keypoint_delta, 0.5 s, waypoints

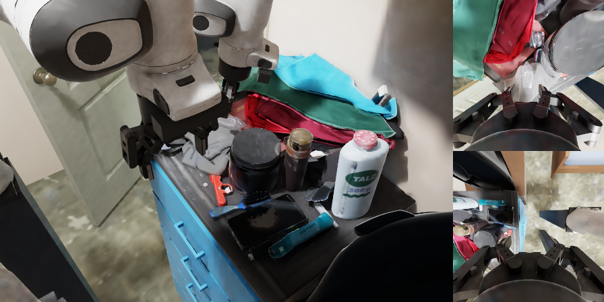R -79 438 385, 0 100 -2, -82 -1 -57, 85. L 1 599 718, -16 98 10, -13 8 -99, 55. Camera 744, 0 73 68, 100 0 0

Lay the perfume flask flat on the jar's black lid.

L509508499502500504497500495
